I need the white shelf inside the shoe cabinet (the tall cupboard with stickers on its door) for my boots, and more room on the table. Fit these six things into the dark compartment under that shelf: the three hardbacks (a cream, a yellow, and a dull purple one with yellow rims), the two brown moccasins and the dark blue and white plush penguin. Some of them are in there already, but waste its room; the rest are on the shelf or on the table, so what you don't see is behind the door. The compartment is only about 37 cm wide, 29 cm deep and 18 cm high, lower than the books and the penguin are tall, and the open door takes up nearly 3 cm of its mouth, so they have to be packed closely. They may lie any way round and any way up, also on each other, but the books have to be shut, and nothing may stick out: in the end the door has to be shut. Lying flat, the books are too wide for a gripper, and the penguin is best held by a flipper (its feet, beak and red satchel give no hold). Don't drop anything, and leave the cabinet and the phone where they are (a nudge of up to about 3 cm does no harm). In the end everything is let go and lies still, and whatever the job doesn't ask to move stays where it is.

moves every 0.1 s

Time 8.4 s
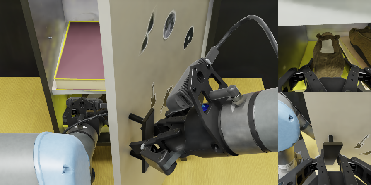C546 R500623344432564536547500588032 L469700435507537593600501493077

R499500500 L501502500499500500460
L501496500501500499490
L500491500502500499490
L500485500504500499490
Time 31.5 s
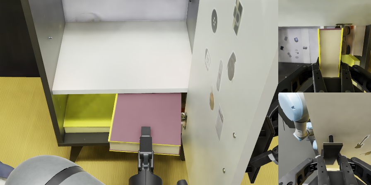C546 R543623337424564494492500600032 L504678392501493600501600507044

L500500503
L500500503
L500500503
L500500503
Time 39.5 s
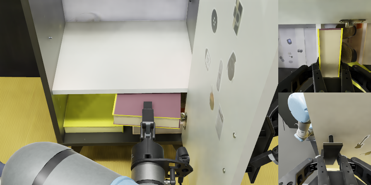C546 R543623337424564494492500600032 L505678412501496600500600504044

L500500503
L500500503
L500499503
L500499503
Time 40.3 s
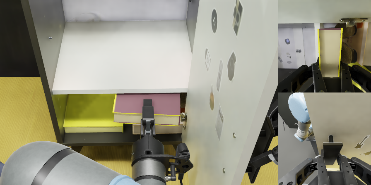C546 R543623337424564494492500600032 L505678414501497600500600503044

L501499502
L501500502
L500500503
L500500503499500500490
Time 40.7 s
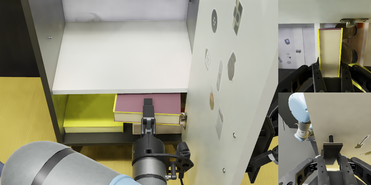C546 R543623337424564494492500600032 L505678415501498600500600502044

L500500503
L500500503
L500499503
L500500503
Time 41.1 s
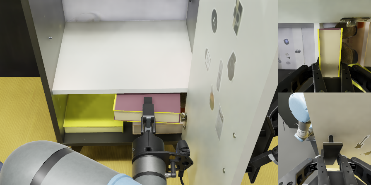C546 R543623337424564494492500600032 L505678416501498600500600502044

L501500503
L500500503499500500490
L500500503
L500500503
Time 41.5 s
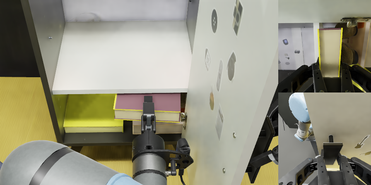C546 R543623337424564494492500600032 L505678417501499600500600501044

L500500503
L500500503
L500500503
hold
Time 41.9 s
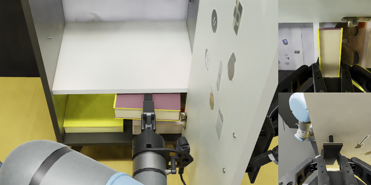C546 R543623337424564494492500600032 L505678418501499600500600501044

hold
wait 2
L500501501498501500490
L500502501497501499490
L500502502496501500490
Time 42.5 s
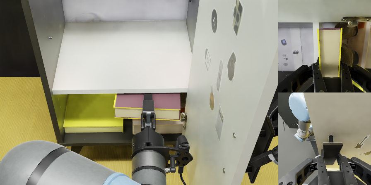C546 R543623337424564494492500600032 L506678418502501600501600499044

L500502502497500500490
L500502501
hold
L500501500499500500528
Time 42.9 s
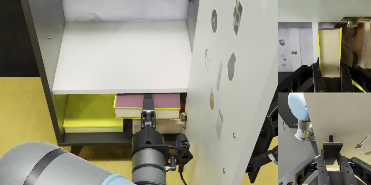C546 R543623337424564494492500600032 L506679419502503600501600497044

L500501500499500500528
L499501490499500500528
L498500479500500500522
L497498469501501500509
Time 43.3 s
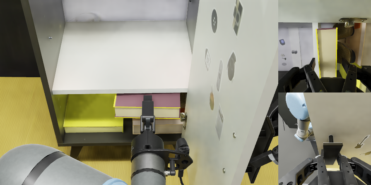C546 R543623337424564494492500600032 L505679414502504600501600496071

L497496468
L494489474501503501500
L493482480501503501500
L490473490502505500500
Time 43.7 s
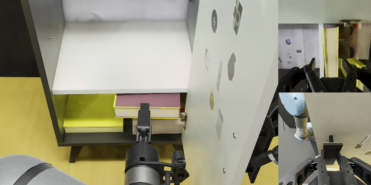C546 R543623337424564494492500600032 L503674405505502600500600498072

L489469497502505500500
L491478501501504500500
L497491500
hold
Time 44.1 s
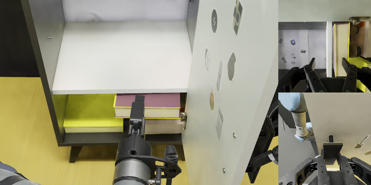C546 R543623337424564494492500600032 L501668405509501600500600499072

hold
hold
L501500510
L501499519501501500500
L503500526
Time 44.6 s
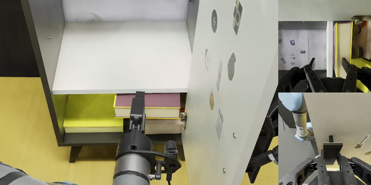C546 R543623337424564494492500600032 L501667409510500600500600500072

L504501525
L506501526
L505502526500501500500
L505502525
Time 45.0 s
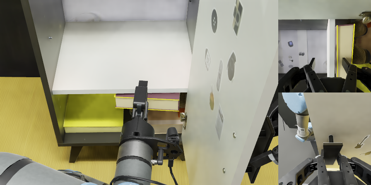C546 R543623337424564494492500600032 L503667418510500599500600500072

L505502524
L505502521
L504502519
L504502517
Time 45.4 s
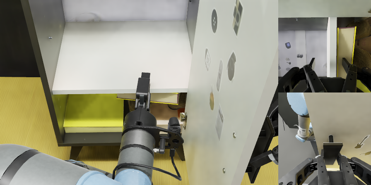C546 R543623337424564494492500600032 L504668426511500599500600500072

L504502517
L503502511
L501502505
hold
